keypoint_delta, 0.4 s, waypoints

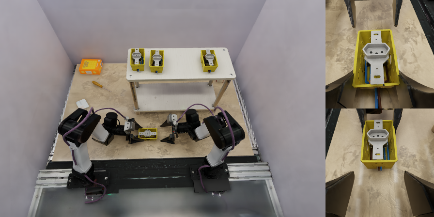R 23 934 385, -97 23 -3, -3 2 100, 85. L -87 952 381, 98 18 0, 0 -1 -100, 60. Camera 983, 2 87 50, 100 -3 0

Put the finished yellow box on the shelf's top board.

R478500502498495498499490507 L500500500500501541500500460
